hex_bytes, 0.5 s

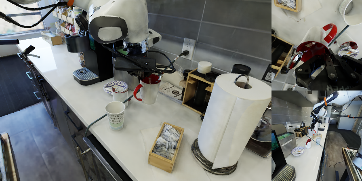R 26 338 612, 12 94 31, -97 5 22, 7. Camera 555, 0 54 84, 100 -1 0

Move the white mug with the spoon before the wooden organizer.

7145E39E886D80390EFFF
